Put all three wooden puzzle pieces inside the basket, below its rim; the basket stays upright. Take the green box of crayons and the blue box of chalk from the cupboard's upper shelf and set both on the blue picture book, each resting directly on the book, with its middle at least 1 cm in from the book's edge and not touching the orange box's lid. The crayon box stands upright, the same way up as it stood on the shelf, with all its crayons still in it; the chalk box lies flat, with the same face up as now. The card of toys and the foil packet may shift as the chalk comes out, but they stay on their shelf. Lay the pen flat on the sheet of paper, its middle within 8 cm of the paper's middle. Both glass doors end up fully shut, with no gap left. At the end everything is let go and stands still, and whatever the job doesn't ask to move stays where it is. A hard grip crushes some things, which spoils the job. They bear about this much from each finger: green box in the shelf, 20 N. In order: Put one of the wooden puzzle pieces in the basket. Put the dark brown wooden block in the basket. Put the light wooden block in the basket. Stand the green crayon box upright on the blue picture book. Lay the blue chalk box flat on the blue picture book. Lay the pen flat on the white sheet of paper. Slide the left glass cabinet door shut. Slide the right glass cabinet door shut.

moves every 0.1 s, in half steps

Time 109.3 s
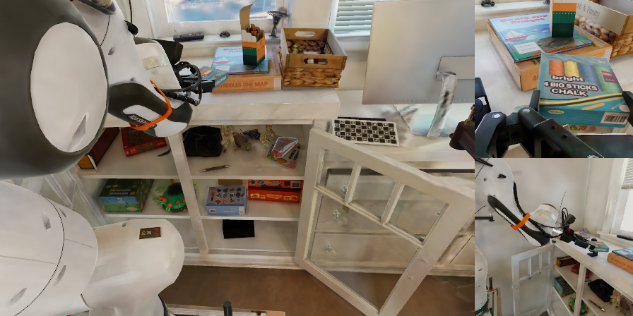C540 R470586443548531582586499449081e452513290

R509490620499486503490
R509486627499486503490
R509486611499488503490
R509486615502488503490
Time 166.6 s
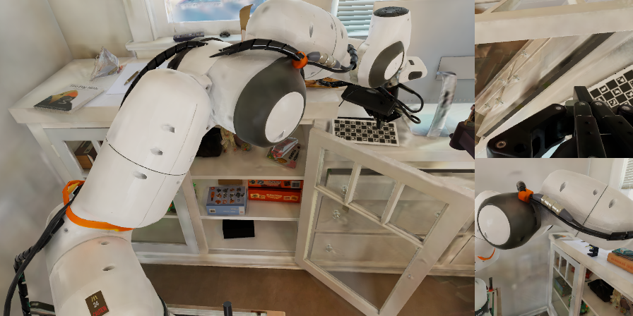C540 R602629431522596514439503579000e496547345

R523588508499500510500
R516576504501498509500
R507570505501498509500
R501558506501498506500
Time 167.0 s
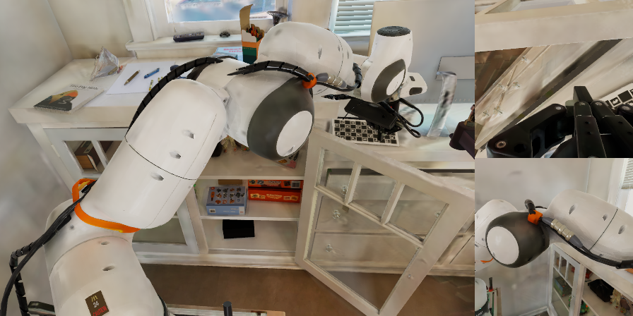C540 R605641431521597512439503579000e500554347

R499552505503498505500
R496546505503498505500
R495540503503498505500
R495534503
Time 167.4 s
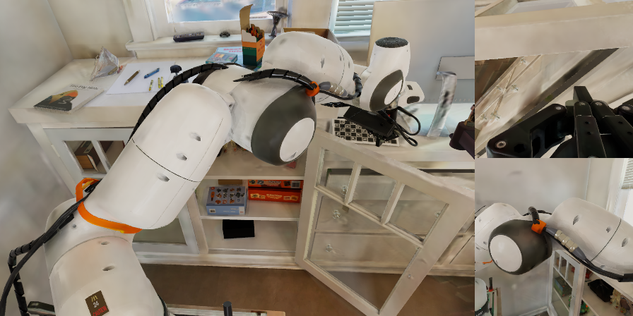C540 R605647432520597512439503579000e501557348

R495530503
R494528501
R494528501
R494530501
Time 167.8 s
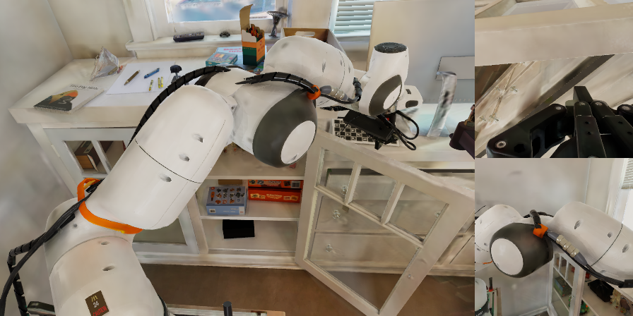C540 R606649432520597512439503579000e502559349

R494526501
R494520501
R493514500
R493510500
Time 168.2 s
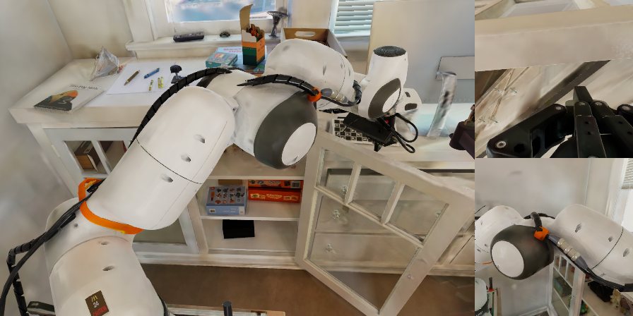C540 R606651432520597512439503579000e502560349

R493508500
R493508500
R495508499
R496506498
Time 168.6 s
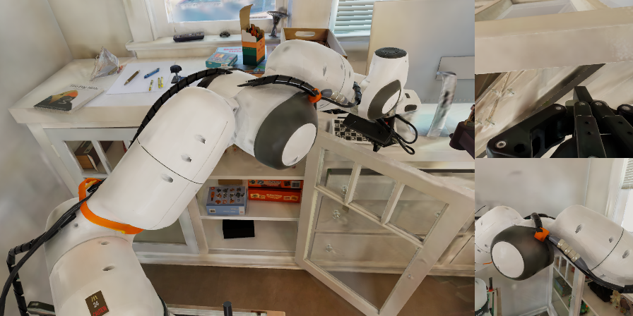C540 R605652432519597513438501579000e502560349

R497502499
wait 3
R488498488
R479500480
R469500470
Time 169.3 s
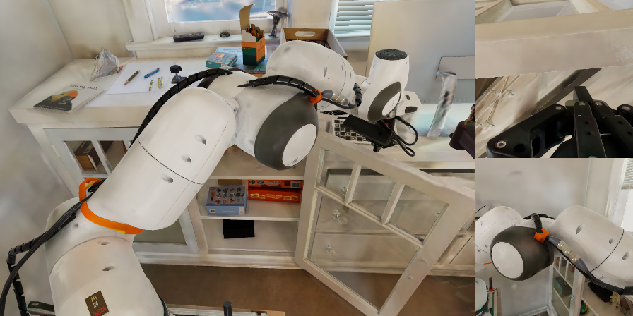C540 R605653432518597513438501579000e502560349

R459498461
R447494452
R437490444
R427488438
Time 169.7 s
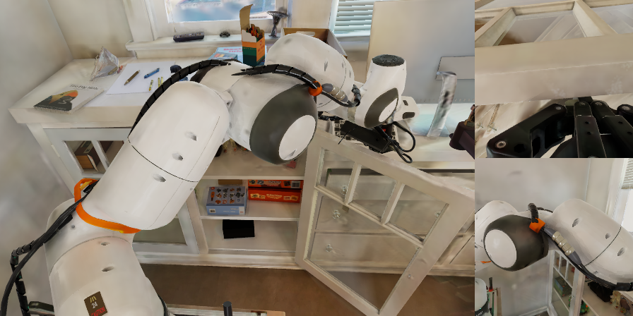C540 R602654427519597514438501579000e501554346

R419486432499502503500
R403490425
R390494418
R380496417498500504500
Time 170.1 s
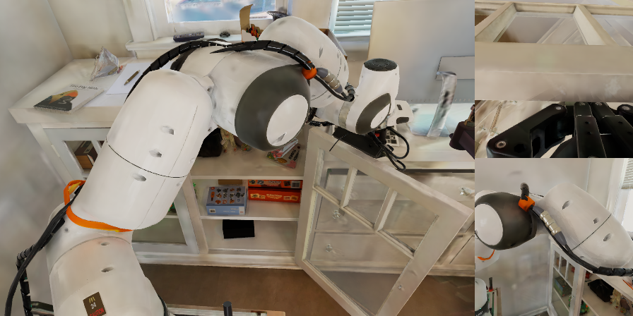C540 R595654421520597515438501579000e496545342

R372496419
R383496429
R377498435499498503500
R375500443
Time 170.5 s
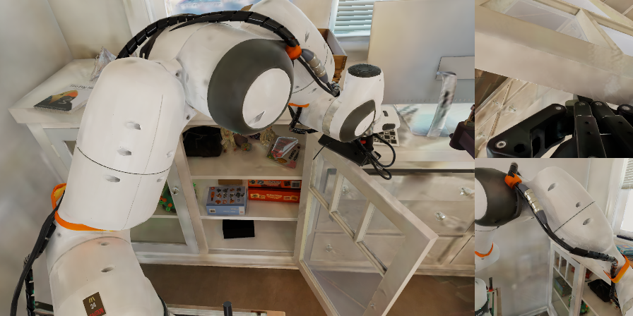C540 R583653414519597515437501578000e490535338

R378500449500496500500
R371500453500494500500
R365502458500494500500
R367502462500492500500
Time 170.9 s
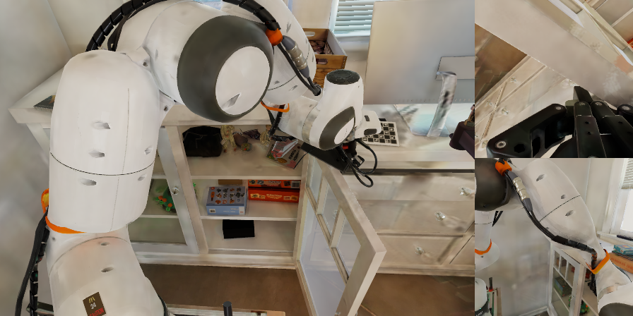C540 R570653411520596517434500576000e483529335

R362504469500490500500
R361504476499490498500
R366504481499488498500
R367506490501488497500
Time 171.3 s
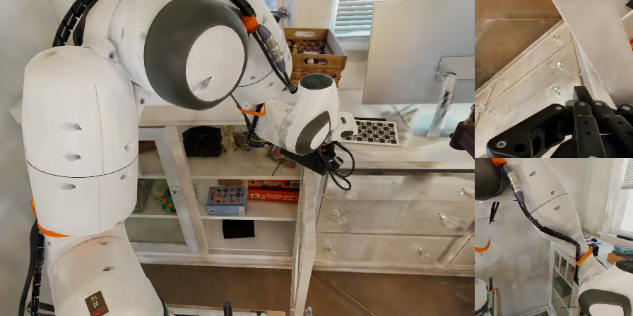C540 R555653412520596520430500571000e476524332

R368506496501486497500
R374508499502486496500
R378508506501484495500
R381510514503484494500
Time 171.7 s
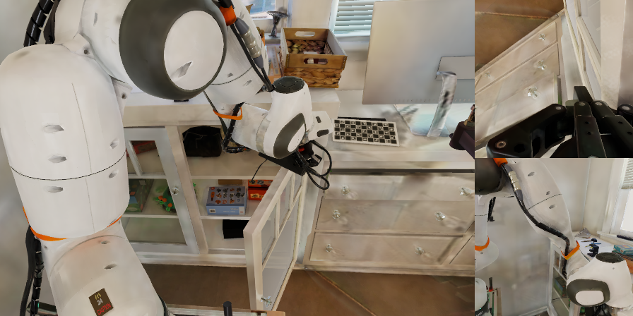C540 R542653415521595524425500566000e471521332

R385510516504484495500
R389512523506482494500
R393514530506482494500
R398516532506482494500
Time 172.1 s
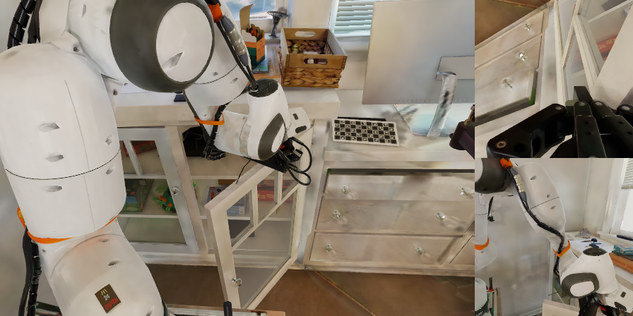C540 R529653424522592531418500558000e467520333

R402516538509484495500
R408518544510484494500
R415520549510484494500
R422522561513484495500
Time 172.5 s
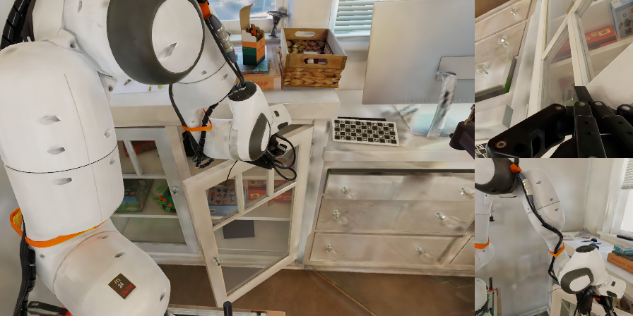C540 R518653432524589538414501550000e464521337

R427522573515484494500
R437518578518484494500
R449516587521486492500
R462512594523488491500
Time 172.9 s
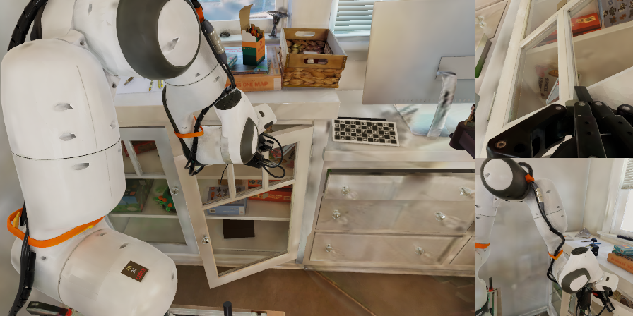C540 R510654443524585548410501543000e461524345

R471510593523490491500
R477510576518494494500
R485508569515496494500
R490506559513496495500
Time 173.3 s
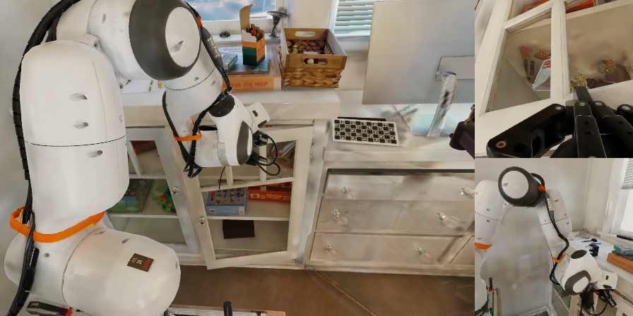C540 R507655453525580555408501540000e459529353

R495504551513496495500e501528534
R496504544511496496500
R496504537510498497500
R493502532506498499500
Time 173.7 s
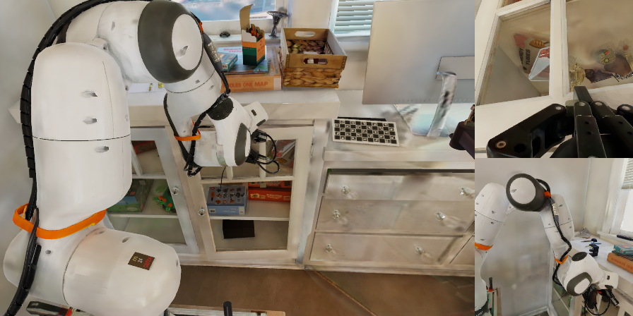C540 R507655459526576559408501539000e459532357

R494502529
R491500524
R492500526
R490500527
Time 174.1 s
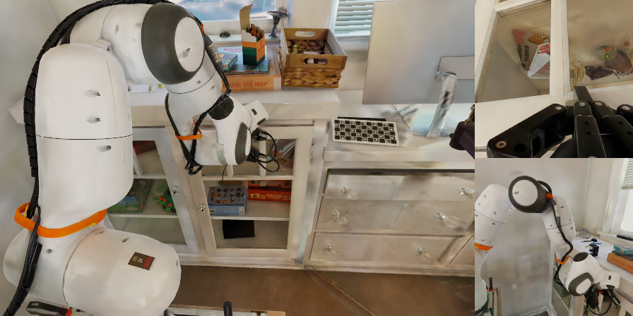C540 R508655461526576560408501539000e459533358

R491502524
R490502519
R488502516
R488502516
R488500516
R488500516
R489500518
R489500518
R489500518
R489500518
R489500518
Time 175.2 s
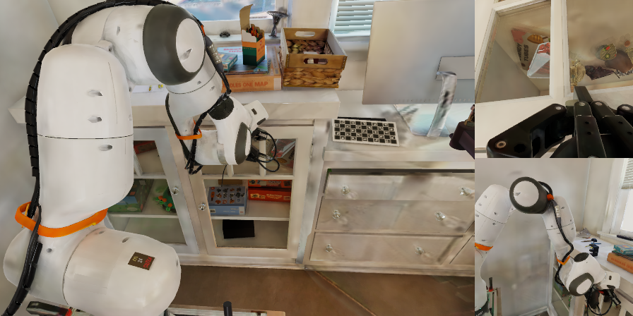C540 R508656462526576560408501539000e459534358

R491498517
R491498517
R491498517
R491496517
R490484490502498499540
R488470463502498499540
R500500500500500500540
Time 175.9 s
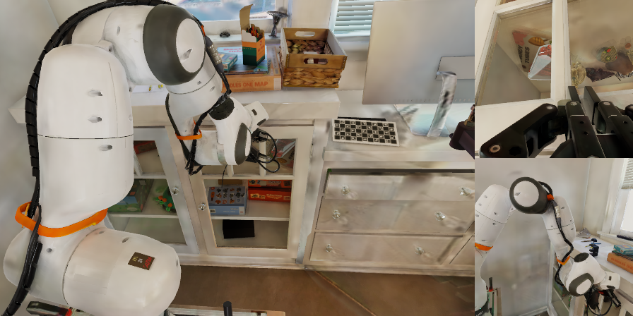C540 R508656461526576559408501539018e459534358

R500500500500500500540
R500504512500500500540
R498504524502500499540
R496502525503498501540
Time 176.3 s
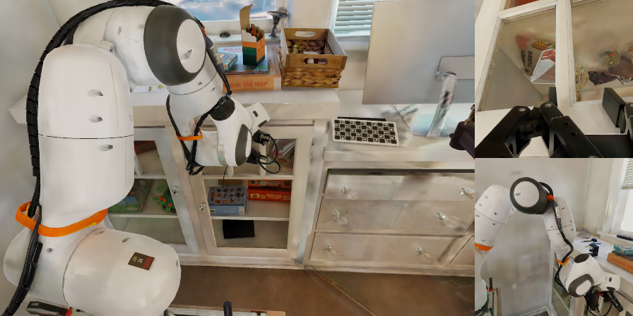C540 R509658460527577558408502540056e460534359

R494496526504498500536
R493492527504498500527
R491488528505498501517
R491484528507498500507
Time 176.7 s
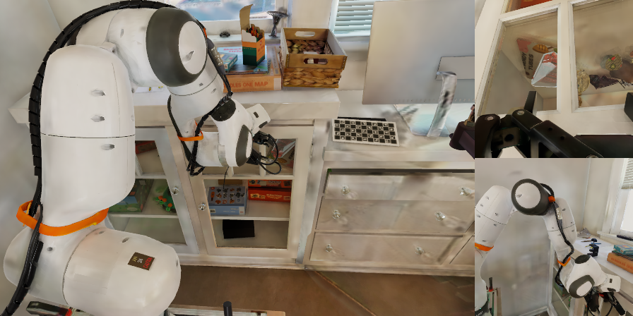C540 R509660460527578557408503540088e460535359

R490482527507498500500
R490482527507500500500
R487478505507500500478
R484474481507500500478
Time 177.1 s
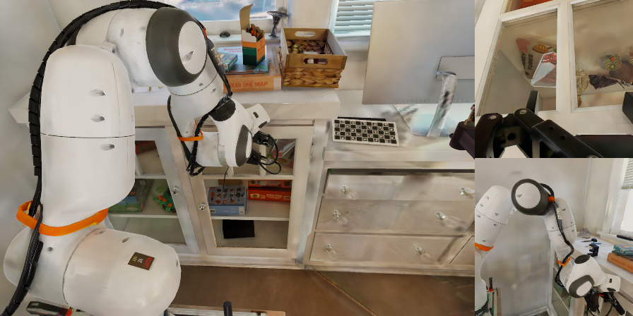C540 R509660460527578557408503539080e460535359

R480470458507500500481
R486466436505502501492
R491458408504502502522
R491456389501502502522
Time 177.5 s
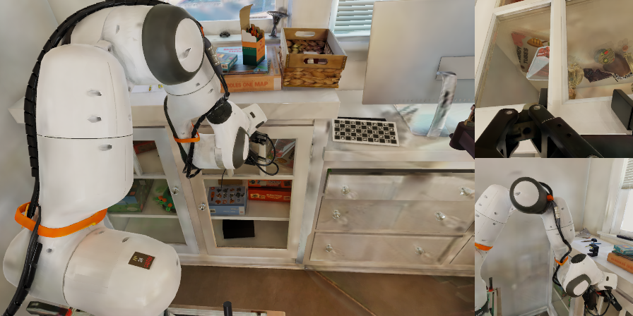C540 R506656459526575561408501538073e459533357

R491462385497502502520
R488450368497502502510
R485436354
R486446372
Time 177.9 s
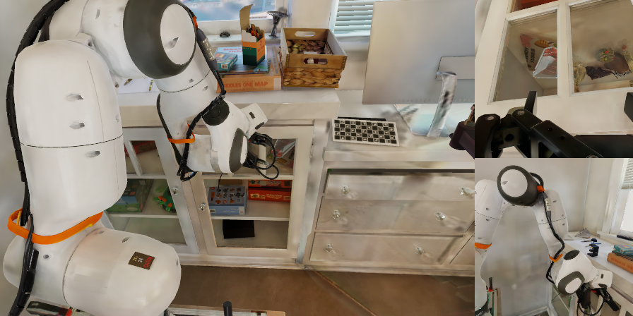C540 R506650449527575561408501540088e458527350

R484462393
R487482417
R489496433494500501500
R493504440494500501500
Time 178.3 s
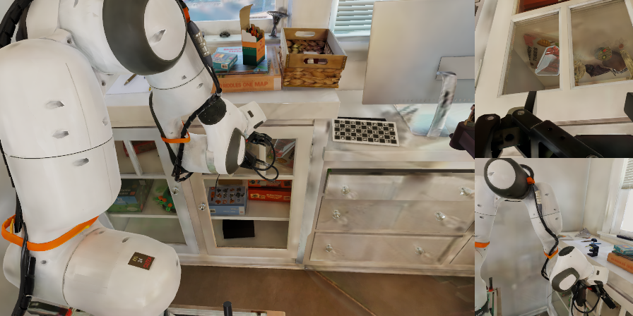C540 R505646444527574561408501540088e457523344

R495504443494500501500
R493504448
R491504457
R491506468
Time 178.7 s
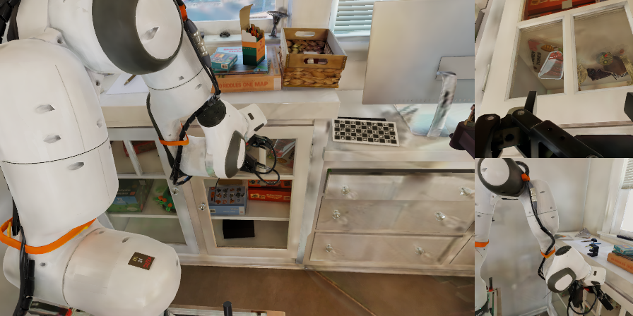C540 R505646439527575560408501540088e456521341

R493506483
R497506495
R501506502
R503504505
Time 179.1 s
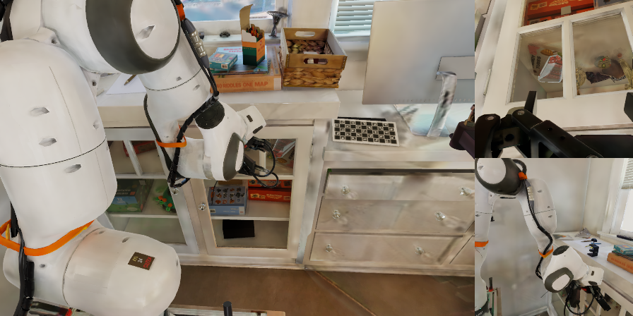C540 R504646437526576559408501540088e456520340

R503504505
R503504505
R503504505
R503504505
R503504505
R503504505
R503504505
R503502505
R503504505
R503504505
R502504503
hold
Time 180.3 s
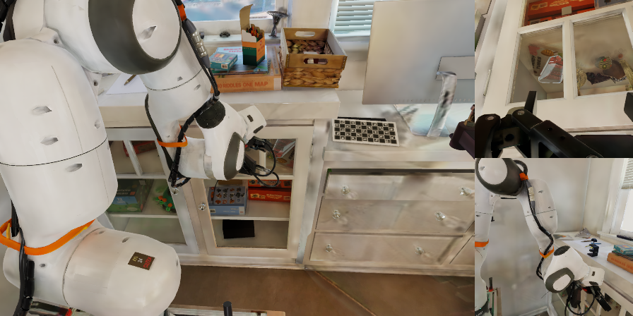C540 R504646437527576559408501539088e456521341

hold
hold
hold
hold
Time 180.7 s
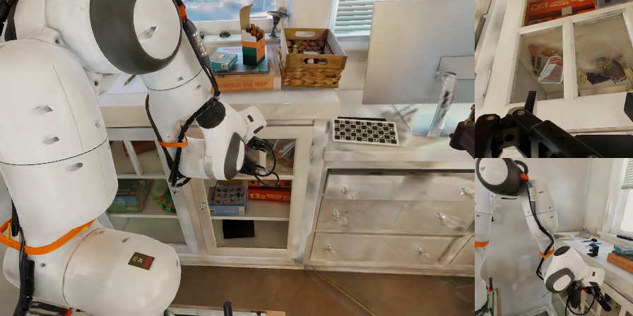C540 R504647437527576559408501539088e456521341

hold
hold
hold
hold
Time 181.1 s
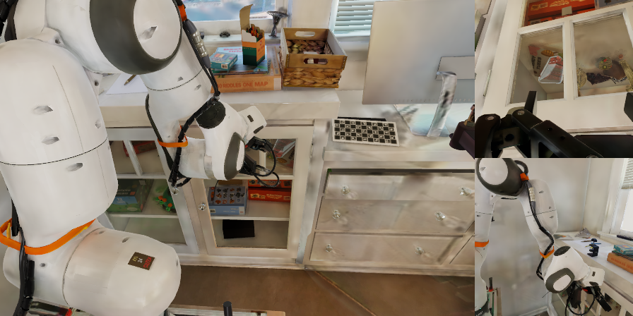C540 R504647437527576559408501539088e456521341

done
